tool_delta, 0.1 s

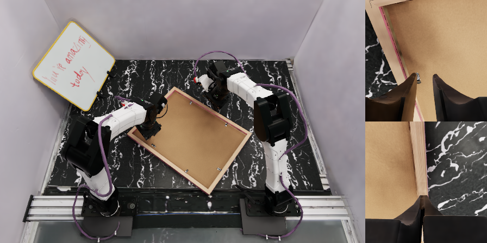R 154 905 612, -24 95 19, 64 1 77, 0. L -135 903 474, -21 94 27, 74 -3 67, 22. Camera 957, 0 86 51, 100 0 0

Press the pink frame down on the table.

R501500500499501500500 L499496504503500501499
